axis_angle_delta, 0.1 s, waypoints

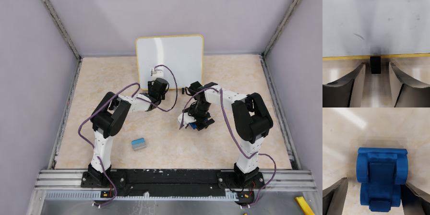R 285 -150 18, -18 19 -97, 83 56 -5, 79. L 464 71 22, 82 0 -57, -1 -100 -1, 35. Camera -168 8 960, 49 4 -87, 1 -100 -4

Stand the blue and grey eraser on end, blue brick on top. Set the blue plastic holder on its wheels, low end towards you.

right position: 0.9 0.1 2.3; rotation: 0.43 -0.88 0.18 2.5; gripper: 8.0
left position: -1.0 0.3 1.2; rotation: 0.21 -0.39 0.90 0.6; gripper: 3.6
